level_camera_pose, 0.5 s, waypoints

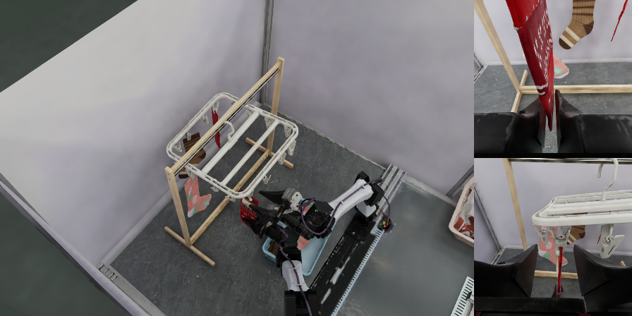R 66 1103 589, -81 -22 54, 56 -2 83, 55. L 37 1317 628, -81 -7 59, 59 4 81, 11. Camera 1563, 0 83 56, 100 0 0
R516776397419478554556498583055 L509829407419493559559504581011

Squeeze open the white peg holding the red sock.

R517776398420478556557496582055 L510830407418492556556501583000
